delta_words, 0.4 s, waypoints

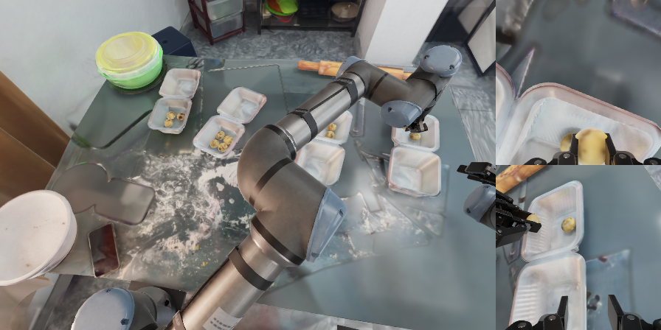R 563 663 342, -21 73 65, 82 50 -29, 40. L 483 708 548, 24 96 17, -15 -14 98, 26. Camera 781, -6 86 50, 100 6 0

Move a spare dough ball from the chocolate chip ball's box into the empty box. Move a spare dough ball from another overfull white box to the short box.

R right 0 close 1 L right 9 down 33 away 7 tipaway 0 close 26
